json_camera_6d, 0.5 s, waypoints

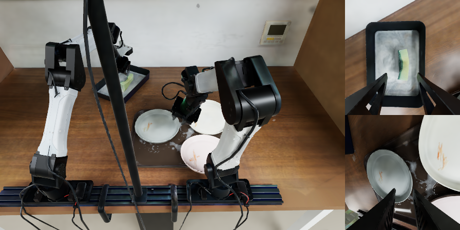R 24 20 857, -34 47 81, 88 46 10, 35. L -237 -204 1033, 15 39 91, 90 34 -29, 61. Camera 693, 0 -71 -71
{"right": {"position": [0.024, 0.020, 0.857], "rotation": [0.331, -0.748, 0.575, 0.881, 0.464, 0.096], "gripper": 0.035}, "left": {"position": [-0.237, -0.204, 1.033], "rotation": [0.417, -0.859, 0.297, 0.896, 0.335, -0.290], "gripper": 0.061}}

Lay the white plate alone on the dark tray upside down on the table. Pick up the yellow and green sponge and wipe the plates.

{"right": {"position": [0.029, 0.064, 0.883], "rotation": [0.320, -0.668, 0.672, 0.897, 0.442, 0.013], "gripper": 0.035}, "left": {"position": [-0.237, -0.149, 1.080], "rotation": [0.430, -0.803, 0.413, 0.894, 0.316, -0.316], "gripper": 0.061}}
